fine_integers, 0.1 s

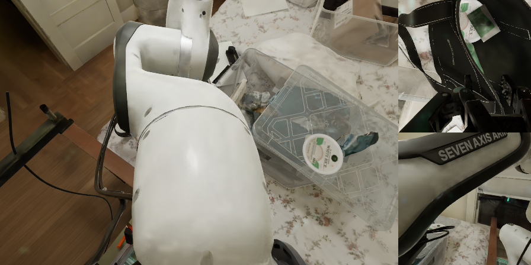R 359 328 377, -11 12 -99, -20 97 15, 41. Camera 84 53 965, 35 24 -91, 57 -82 0
35943,32773,37742,3249,-30177,-2066,4135

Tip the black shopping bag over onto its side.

36133,33850,35080,10024,-27956,-1381,4076
